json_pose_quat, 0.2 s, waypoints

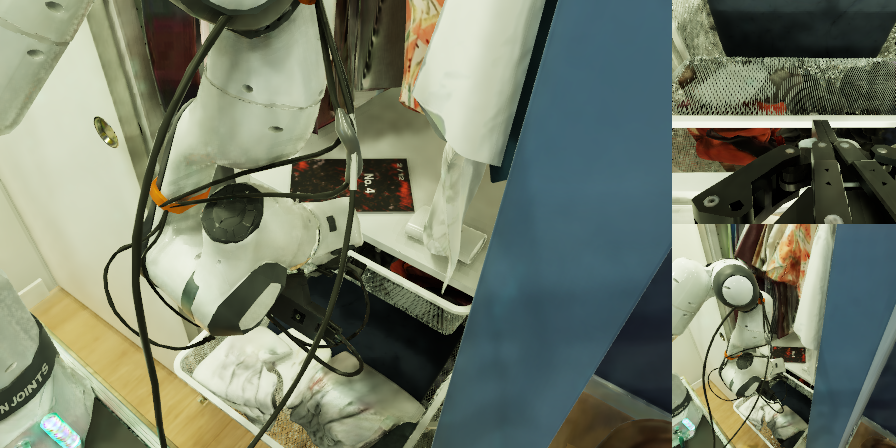R 453 -108 -26, 62 2 -78, -4 100 0, 0. Camera -28 -469 653, 56 44 -70, 62 -78 0
{"arm": {"position": [0.453, -0.108, -0.026], "rotation": [0.330, -0.022, 0.944, 0.005], "gripper": 0.000}}

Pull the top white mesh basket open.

{"arm": {"position": [0.496, -0.107, -0.030], "rotation": [0.381, -0.017, 0.925, 0.008]}}
